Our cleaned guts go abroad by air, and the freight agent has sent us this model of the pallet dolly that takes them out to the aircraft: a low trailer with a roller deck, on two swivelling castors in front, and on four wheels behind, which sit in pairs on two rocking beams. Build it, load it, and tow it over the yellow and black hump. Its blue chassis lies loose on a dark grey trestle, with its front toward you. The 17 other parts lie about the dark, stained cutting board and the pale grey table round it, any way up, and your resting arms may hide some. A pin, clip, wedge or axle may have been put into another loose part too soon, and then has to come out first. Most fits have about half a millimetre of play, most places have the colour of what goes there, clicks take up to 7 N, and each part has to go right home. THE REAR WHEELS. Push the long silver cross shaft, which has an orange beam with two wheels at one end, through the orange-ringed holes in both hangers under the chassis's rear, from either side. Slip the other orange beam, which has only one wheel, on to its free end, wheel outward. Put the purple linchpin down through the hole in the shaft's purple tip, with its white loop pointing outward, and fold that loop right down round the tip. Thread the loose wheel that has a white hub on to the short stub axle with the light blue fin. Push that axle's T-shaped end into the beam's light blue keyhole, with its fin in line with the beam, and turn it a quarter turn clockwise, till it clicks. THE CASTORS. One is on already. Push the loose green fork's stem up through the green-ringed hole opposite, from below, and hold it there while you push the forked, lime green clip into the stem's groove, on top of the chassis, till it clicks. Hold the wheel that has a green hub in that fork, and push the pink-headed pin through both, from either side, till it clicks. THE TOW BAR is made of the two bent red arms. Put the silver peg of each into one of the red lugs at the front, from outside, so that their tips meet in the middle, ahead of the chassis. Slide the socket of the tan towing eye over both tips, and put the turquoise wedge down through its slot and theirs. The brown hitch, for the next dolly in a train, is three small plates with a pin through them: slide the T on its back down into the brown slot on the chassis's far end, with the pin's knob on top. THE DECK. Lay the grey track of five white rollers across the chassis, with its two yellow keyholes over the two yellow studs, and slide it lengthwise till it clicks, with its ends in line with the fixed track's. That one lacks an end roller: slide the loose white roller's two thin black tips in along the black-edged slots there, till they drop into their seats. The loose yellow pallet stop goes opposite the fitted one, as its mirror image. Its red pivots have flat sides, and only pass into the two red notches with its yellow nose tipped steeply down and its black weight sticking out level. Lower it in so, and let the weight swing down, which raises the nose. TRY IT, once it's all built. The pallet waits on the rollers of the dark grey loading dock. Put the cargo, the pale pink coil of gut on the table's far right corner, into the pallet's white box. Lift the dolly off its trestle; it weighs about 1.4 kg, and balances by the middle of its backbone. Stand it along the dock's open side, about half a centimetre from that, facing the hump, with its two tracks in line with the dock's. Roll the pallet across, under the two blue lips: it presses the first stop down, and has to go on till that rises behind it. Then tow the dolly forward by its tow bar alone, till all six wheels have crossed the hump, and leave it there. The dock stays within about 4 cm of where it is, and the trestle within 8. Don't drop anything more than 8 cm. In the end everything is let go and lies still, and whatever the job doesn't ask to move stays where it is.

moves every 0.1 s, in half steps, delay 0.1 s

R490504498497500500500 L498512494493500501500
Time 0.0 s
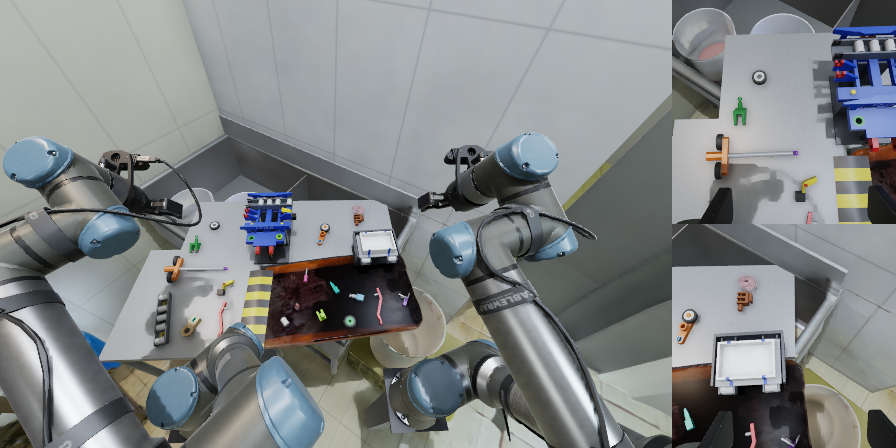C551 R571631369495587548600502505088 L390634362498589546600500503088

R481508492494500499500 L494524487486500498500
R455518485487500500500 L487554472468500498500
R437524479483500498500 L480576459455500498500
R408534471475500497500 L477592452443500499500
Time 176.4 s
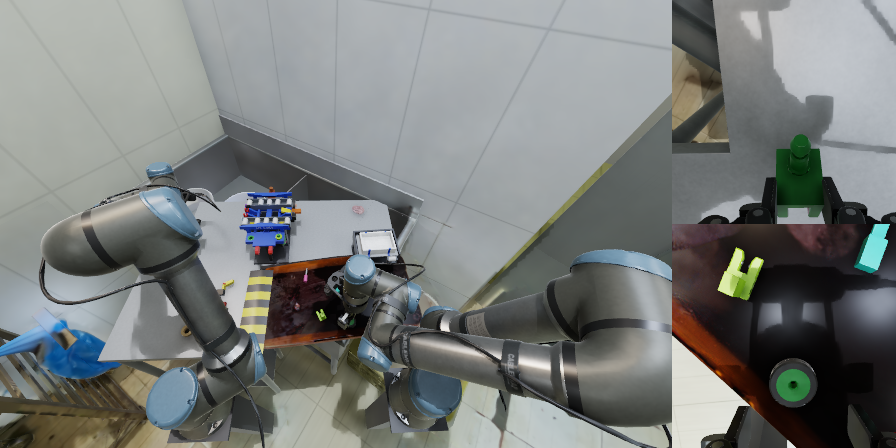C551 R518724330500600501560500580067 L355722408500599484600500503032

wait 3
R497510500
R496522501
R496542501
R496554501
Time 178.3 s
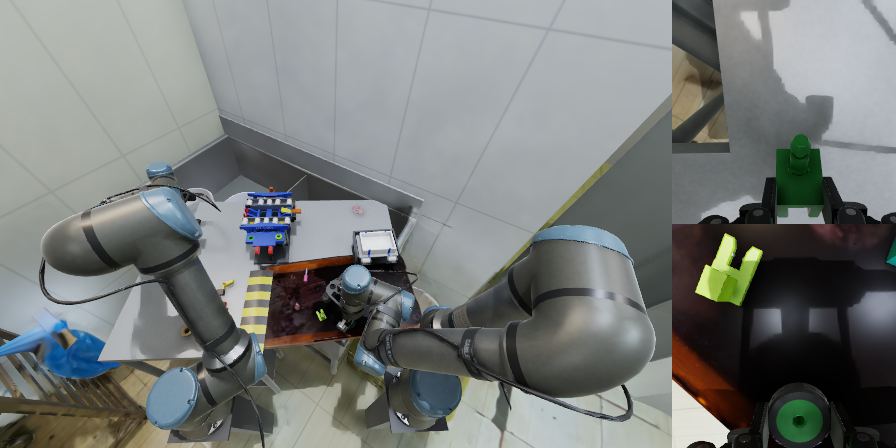C551 R517737330499600501560500580043 L355722408500599483600500503032

R500500500500500500460
hold
R500490500
R500480500
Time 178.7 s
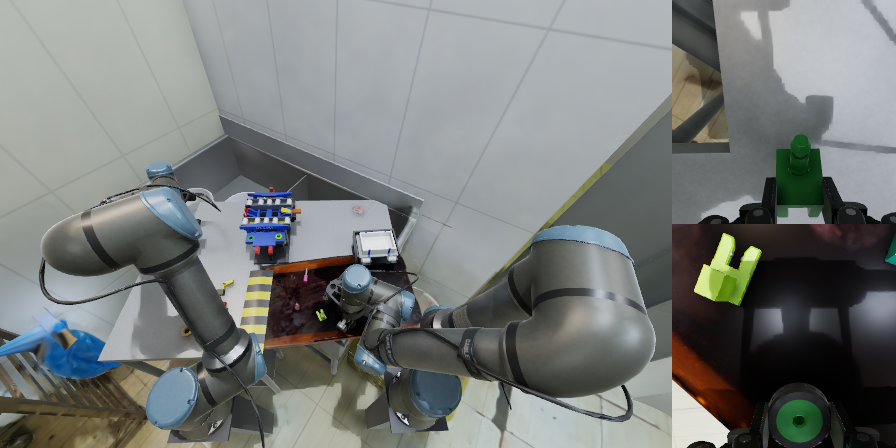C551 R517737330499600500560500580043 L355722408500599483600500503032

R498456501
R498442501
R498446501
R500462500
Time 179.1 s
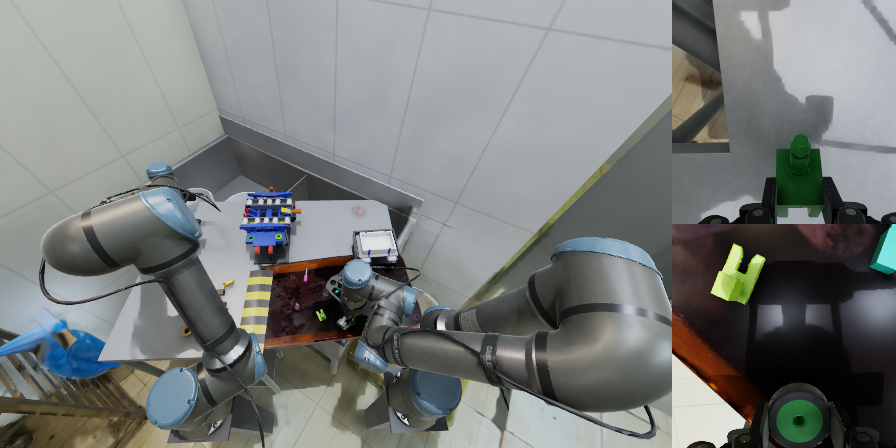C551 R517729330499600500560500580043 L355722408500599483600500503032

R500482500
R498492501
hold
hold
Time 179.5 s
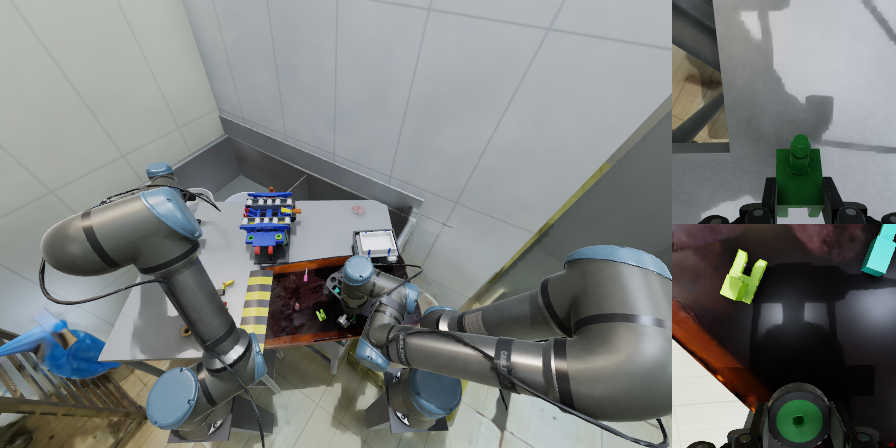C551 R517726330499600500560500580043 L355722408500599483600500503032

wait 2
L507490502499502498490
L515480503
L542454507496508485490
L563438508493512475490
L592418513488522456490
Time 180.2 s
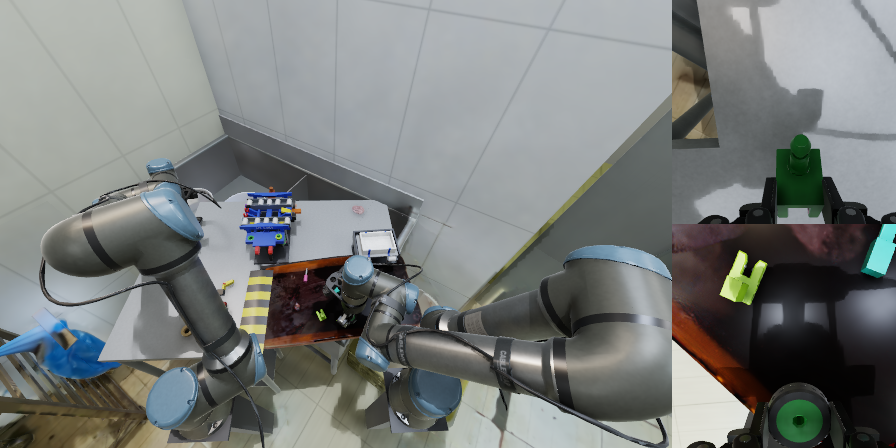C551 R517726330499600500560500580043 L360718408505598481600495500032

L607412512486526444490
L621410513485528433490
L621416510486526429490
L625420512487520426490
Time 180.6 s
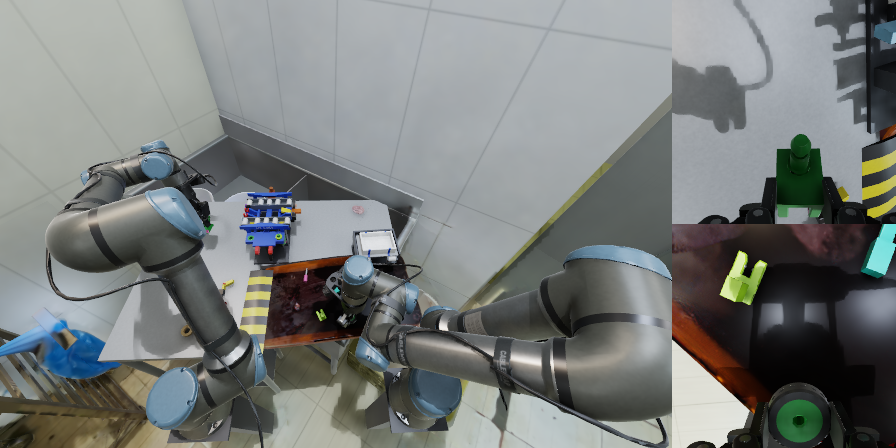C551 R517726330499600500560500580043 L383699410540586468588454486032

L624420511488516425490
L625422512490508426490
L625424512491504428490
L628426513490496433490
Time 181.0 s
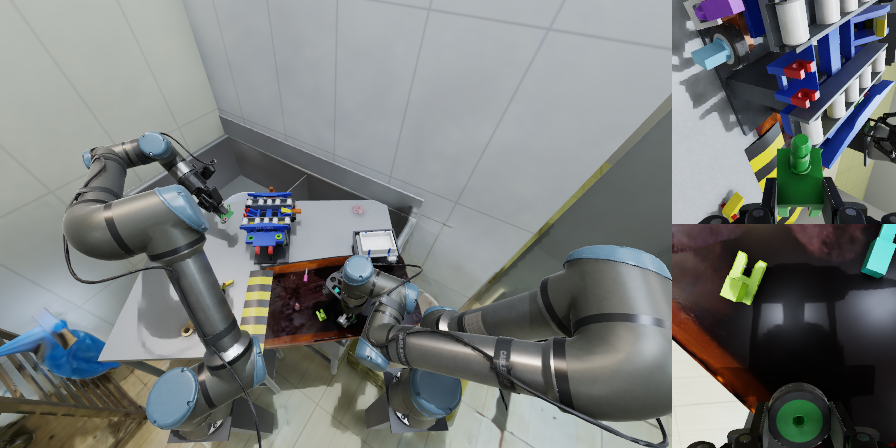C551 R517726330499600500560500580043 L403686411568561460560422484032

L628428513491492435490
L630430511491484441490
L629432514492480445490
L632436512491476456490
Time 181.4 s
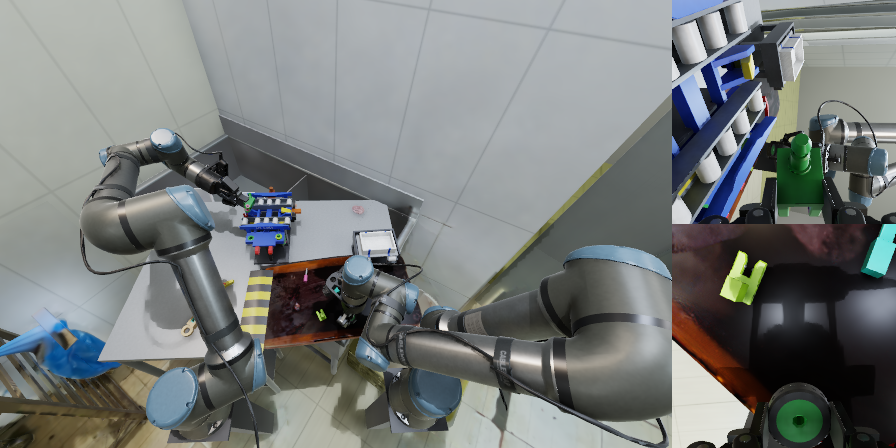C551 R517726330499600500560500580043 L430670414591522464521402493032

L632440512490476462490
L620450506492478473490
L609460505495482481490
L575476501498490491490
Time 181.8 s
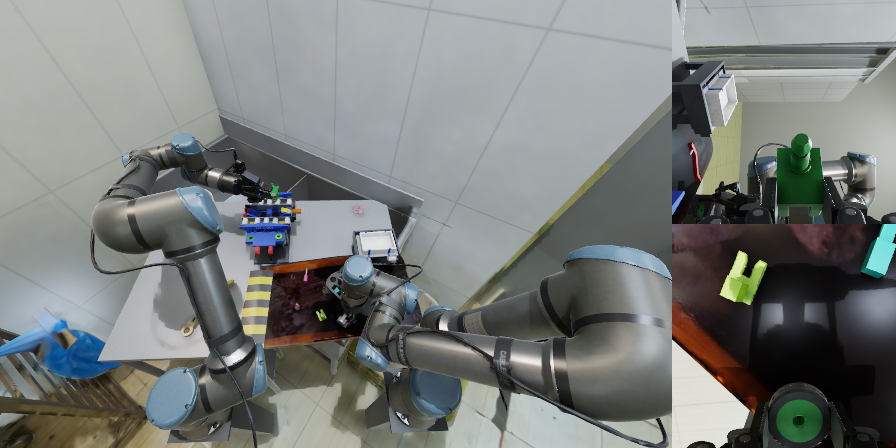C551 R517726330499600500560500580043 L452661415597502477502400500032

L551486500499496496490
R495488507 L522496498
R490476510 L510498500
R477448532500504500490
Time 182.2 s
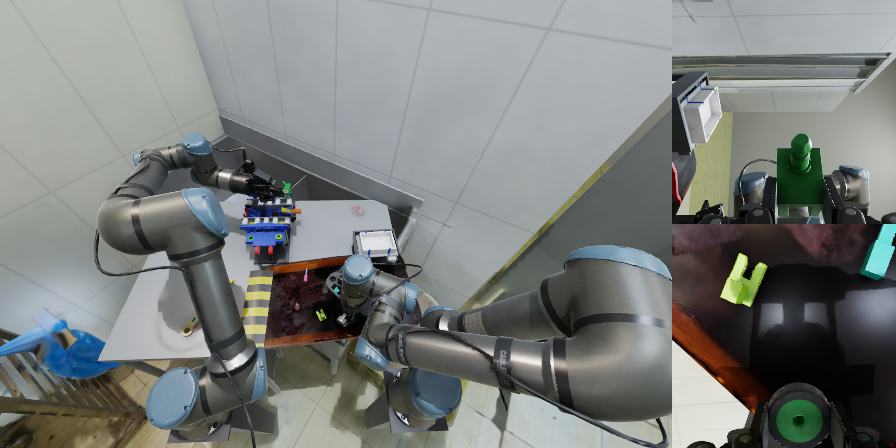C551 R516724331499600500560500580043 L459659415598500478500400501032

R465430546
R448408570500510500490
R440404579499512498490
R433400589499516498490
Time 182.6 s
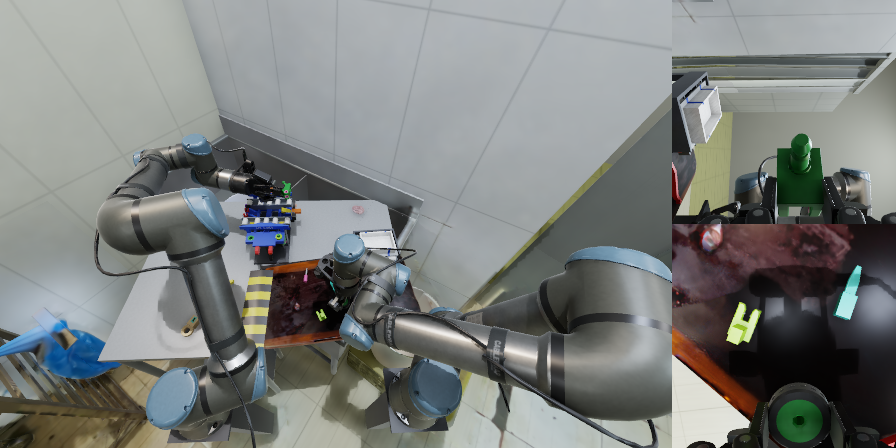C551 R509711340499600500563500578043 L458659415598500478500400500032

R432404588499514498490
R433406589500514500490
R432408591500516500490
R431410594499518498490
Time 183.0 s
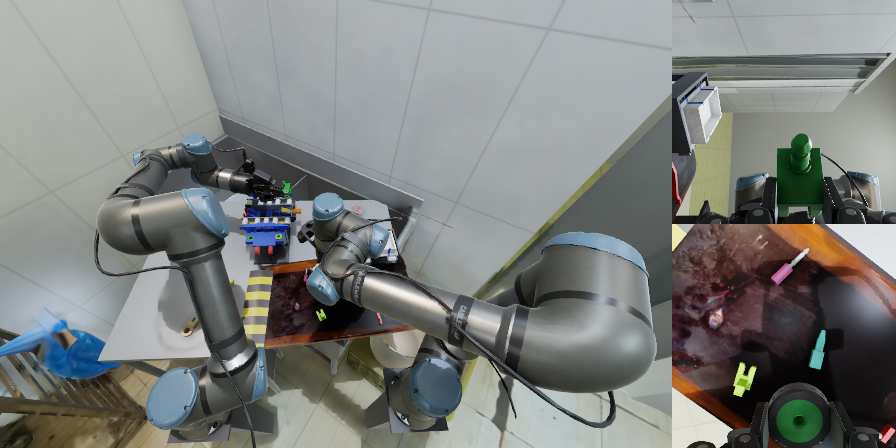C551 R496693357499600500570500571043 L458659415598500478500400500032

R429410593499518498490
R427414594499516498490
R426416596500516500490
R425420599499516498490
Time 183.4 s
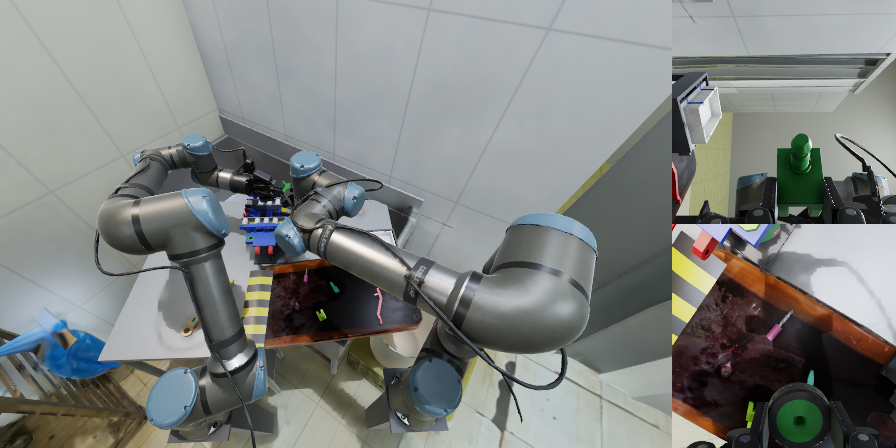C551 R483676375500600500577500564043 L458659415598500478500400500032

R424422600499518498490
R429436593499516498490
R435450585499514498490
R456472561499508498490
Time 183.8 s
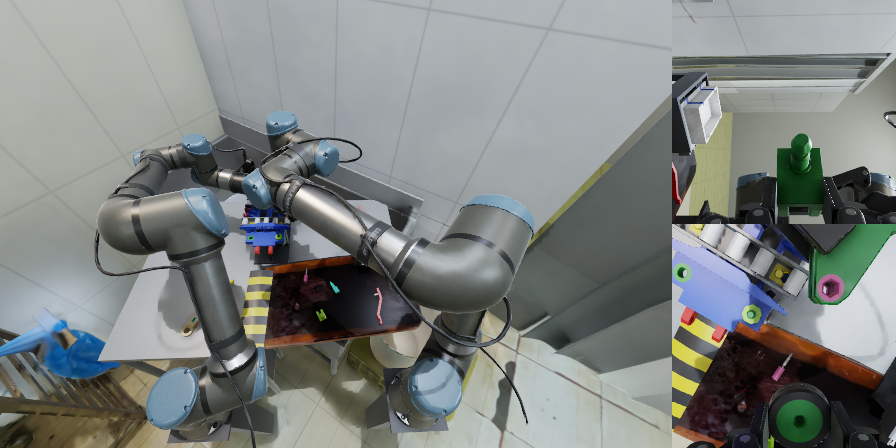C551 R469662392500600500583500555043 L458659415598500478500400500032

R469488541
R487500516
R495502507
hold
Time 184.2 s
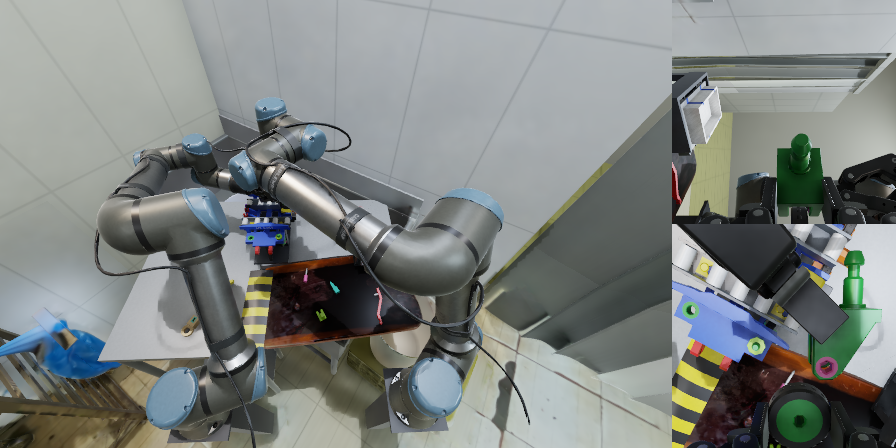C551 R464660400501600499585500553043 L458659415598500478500400500032

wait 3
R502500506498500501490
R503500513498498504490
R500500516
R497500512
R495500509
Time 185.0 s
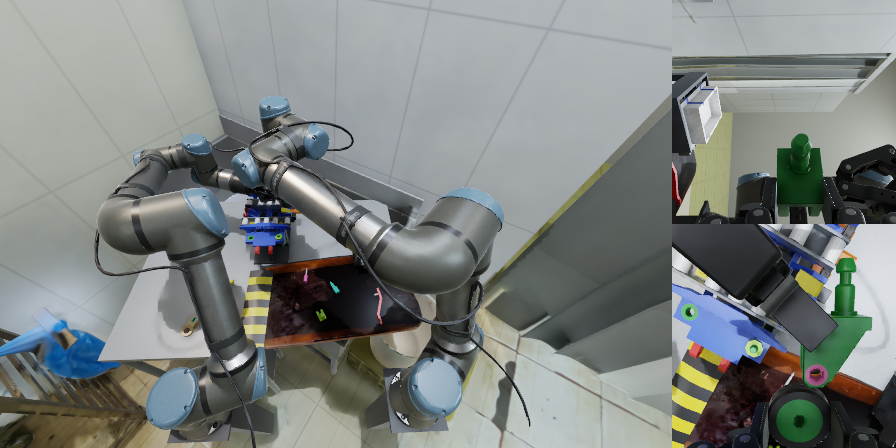C551 R464660401499600498584502554043 L458659415598500478500400500032

R498500510
R498500510
R498500510
R497500505
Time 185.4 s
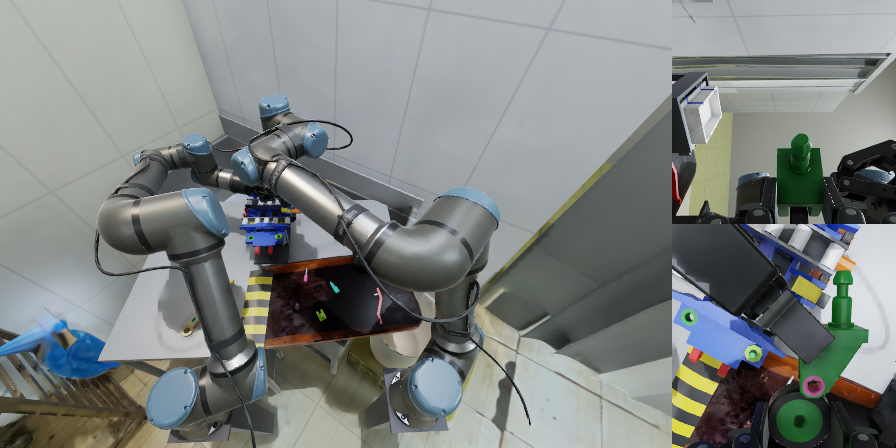C551 R464660403499600498584502554043 L458659415598500478500400500032

hold
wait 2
R498500504
R498500507
R497500512
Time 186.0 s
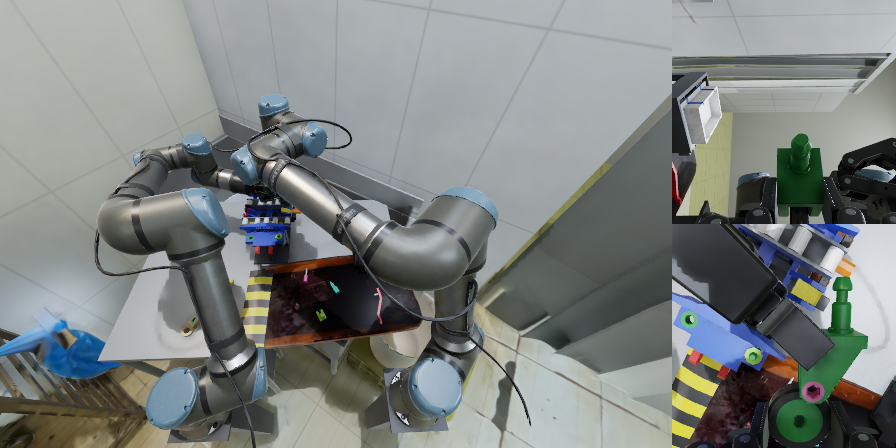C551 R463660404499600498584502554043 L458659415598500478500400500032

R497500518
R495500519
R495500519
R495500517
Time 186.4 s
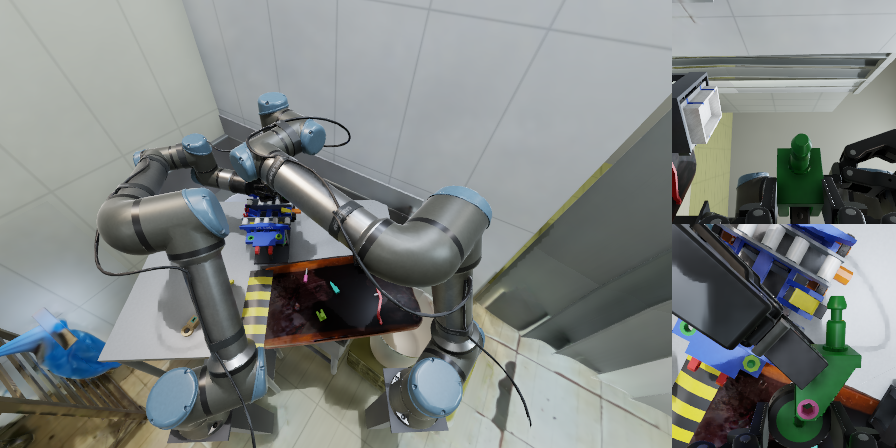C551 R462660407499600498584502554043 L458659415598500478500400500032

R497500515
R499500511
R499500508
R499500506
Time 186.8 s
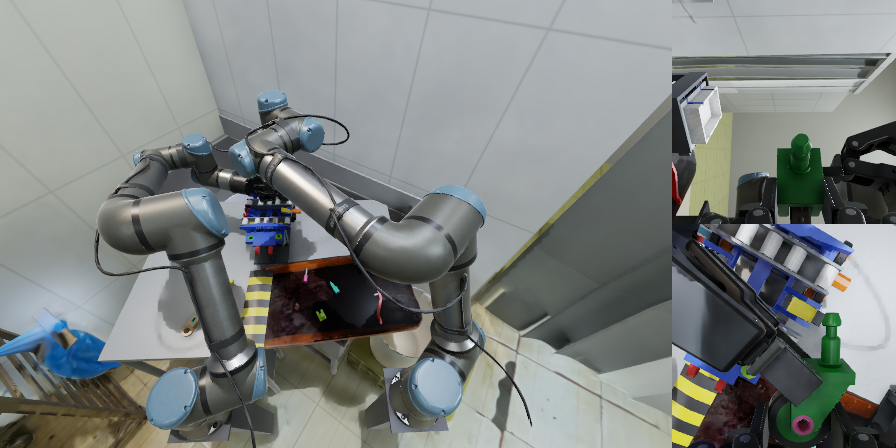C551 R462660409499600498584502554043 L458659415598500478500400500032

hold
hold
hold
R500498500500500500520
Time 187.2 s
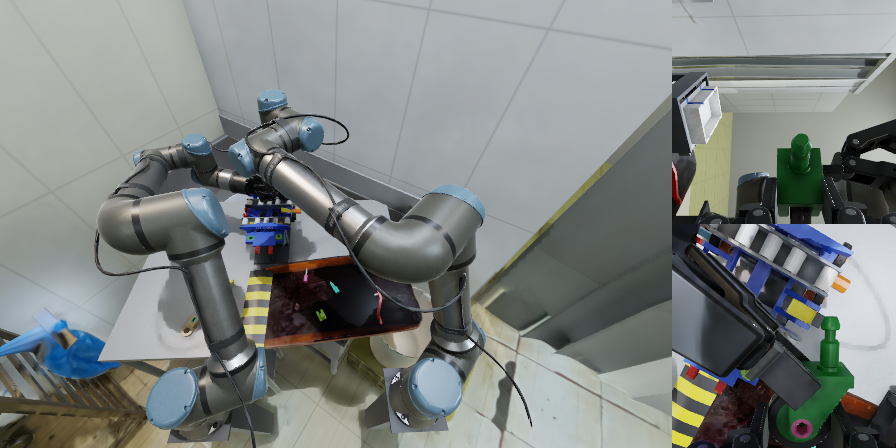C551 R461660410499600498584502554043 L458659415598500478500400500032

R500498500500500500520
R500498500500500500520
R500500500500500500513
R500492500
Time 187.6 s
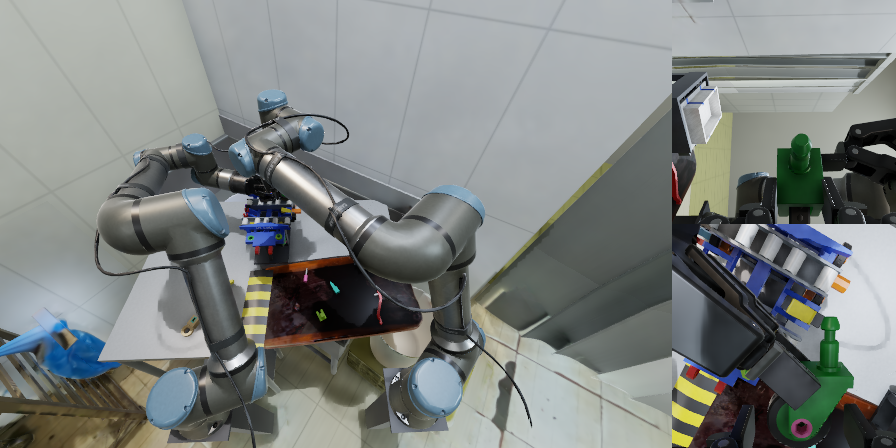C551 R461660410499600498584502554063 L459659415598500478500400500032

R500484500
R501468502
R501458502
R501460502
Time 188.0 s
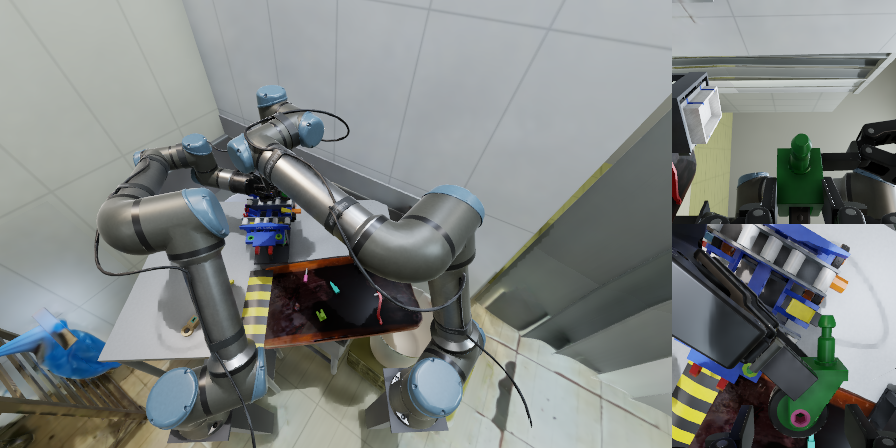C551 R462655410499600498584502554063 L459659415598500478500400500032

R500472500
R508488488 L494500499
R514498476 L489500499
R534518450499508498500 L470500498
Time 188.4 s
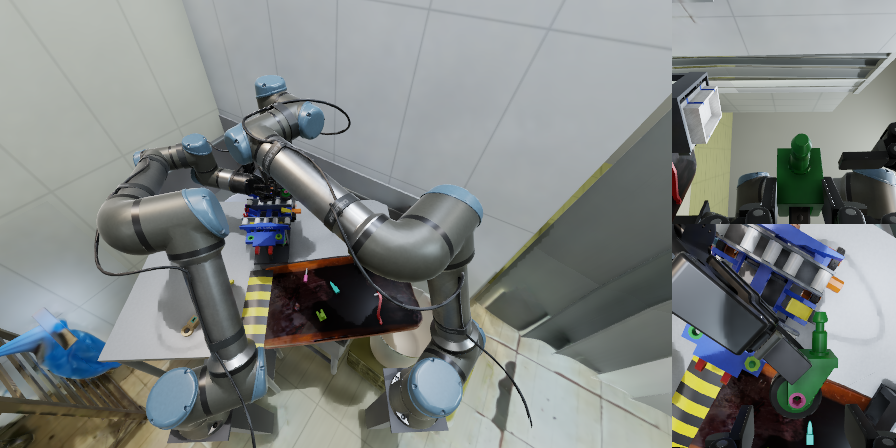C551 R462651409499600498584502554063 L458659415598500478500400500032

R547534431497514500500 L458500498
R563572431496526501500 L436500497
R566600442496534501500 L426500498
R565626466493542498475 L416500498
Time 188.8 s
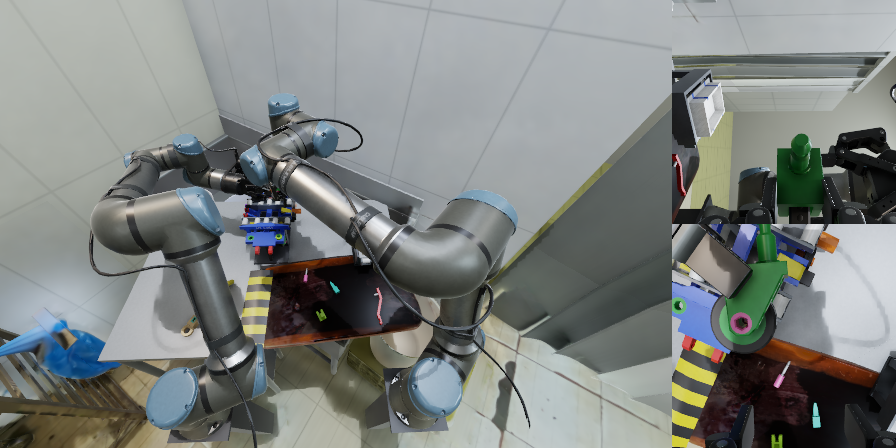C551 R473663397499600496591503541063 L448659415598500478500400500032

R562632478493542498475 L416500498
R552638491492544496476 L428500496
R548640492492546496492 L442500498
R527640483492542496500 L463498499
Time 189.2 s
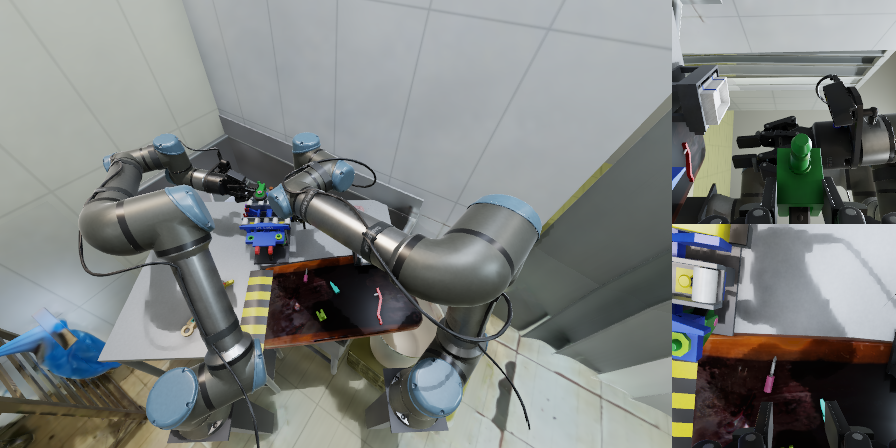C551 R482685394499600492598502518038 L436659414598500478500400500032

R516644469493536495500 L474498500
R487630439496520498500 L487500500
R466616417499510498500 L494500499
R453590407
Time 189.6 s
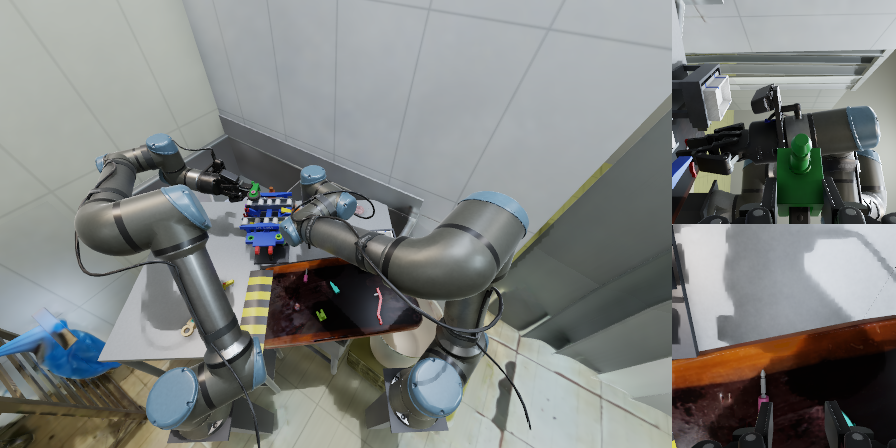C551 R484710387499599489600500498038 L431659414598500478500400500032

R454574414
R468550438
R478534456
R491514482
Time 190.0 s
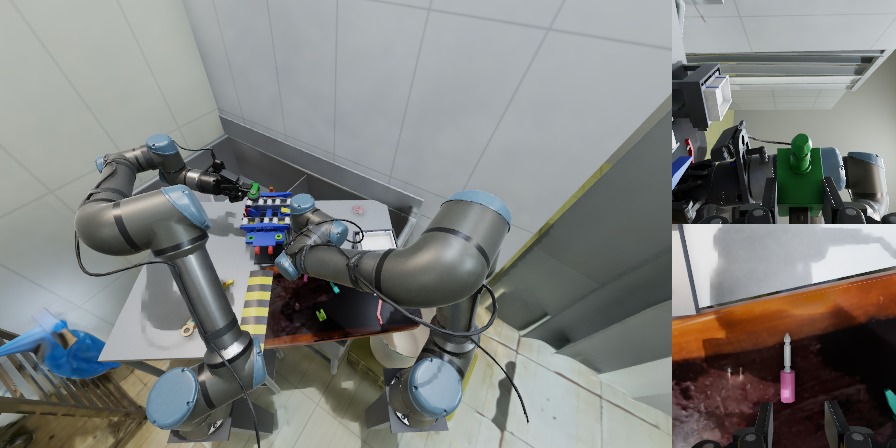C551 R476723373499599489600500498038 L431659414598500478500400500032

R494508489
hold
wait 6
R500510500
R498522501
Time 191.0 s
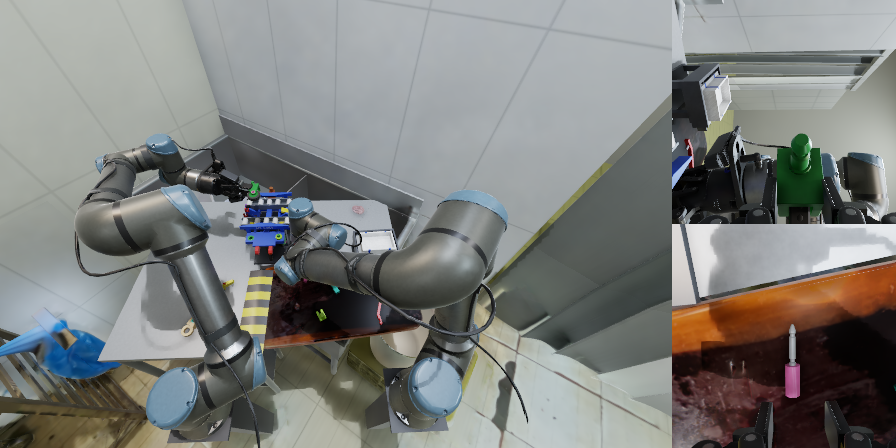C551 R476724372500599489600500498038 L431659414598500478500400500032

R496542501
R494552499
R497552497
R499542496
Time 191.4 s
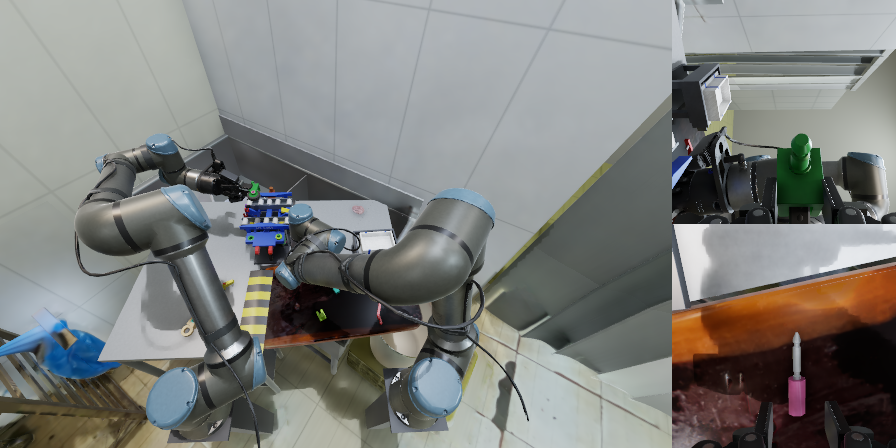C551 R475731372500599489600500498038 L431659414598500478500400500032

R500526497
R499516498
R500506500
hold
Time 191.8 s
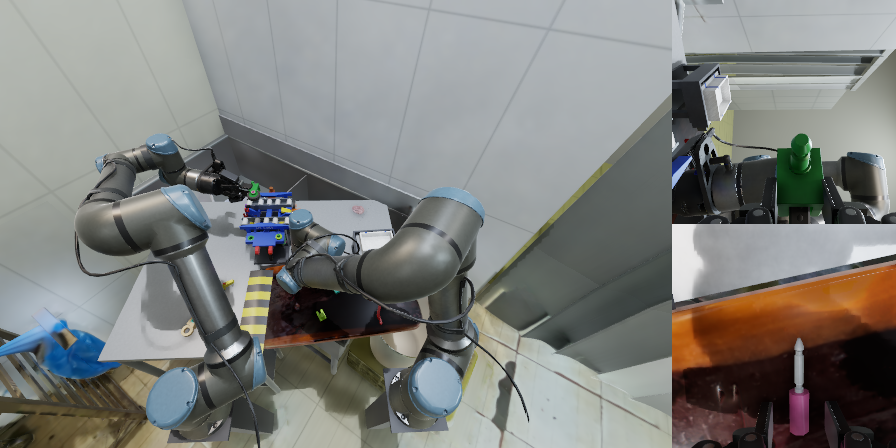C551 R475736371500599489600500498038 L431659414598500478500400500032

R500500500500498500462
R500500500500498500462
R500500500500498500464
R500500500500500500480
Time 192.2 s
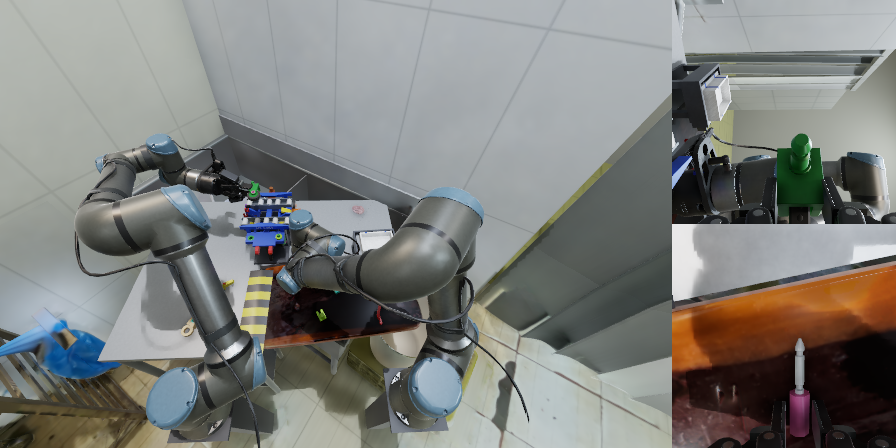C551 R475736371500599489600500498013 L431659414598500478500400500032

R500500500500500500488
R500500500500500500488
R500490500500500500488
R500480500
R498456501
R497438503
